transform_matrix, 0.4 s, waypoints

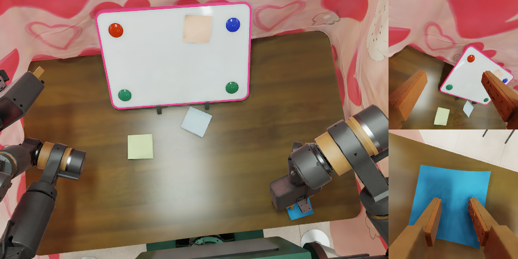R 140 -271 19, -47 -16 -87, -32 95 0, 25. L 480 346 372, 73 -19 -65, 21 -84 49, 53. Camera 199 24 1132, 17 -2 -98, -11 -99 0
right matrix: -0.826 -0.317 -0.467 0.140 -0.275 0.948 -0.159 -0.271 0.493 -0.003 -0.870 0.019; gripper: 0.025
left matrix: 0.645 0.213 0.734 0.480 0.499 -0.845 -0.193 0.346 0.579 0.491 -0.651 0.372; gripper: 0.053

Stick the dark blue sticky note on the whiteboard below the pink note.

right matrix: -0.822 -0.320 -0.472 0.140 -0.277 0.947 -0.160 -0.273 0.498 -0.001 -0.867 0.021; gripper: 0.026
left matrix: 0.644 0.211 0.735 0.480 0.498 -0.845 -0.194 0.345 0.580 0.492 -0.650 0.372; gripper: 0.052
